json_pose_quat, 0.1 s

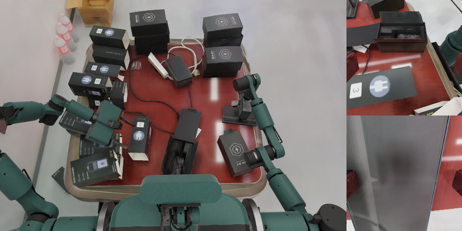R 570 -327 26, 1 0 -100, 99 -13 1, 85. L 359 186 247, -20 -74 -64, -96 27 0, 86. Camera -38 11 1183, 46 0 -89, -2 -100 -1
{"right": {"position": [0.570, -0.327, 0.026], "rotation": [0.003, 0.752, 0.659, 0.006], "gripper": 0.085}, "left": {"position": [0.359, 0.186, 0.247], "rotation": [0.337, 0.548, -0.721, 0.258], "gripper": 0.086}}

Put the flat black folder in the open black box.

{"right": {"position": [0.556, -0.324, 0.023], "rotation": [-0.018, 0.752, 0.659, -0.011], "gripper": 0.086}, "left": {"position": [0.360, 0.186, 0.247]}}
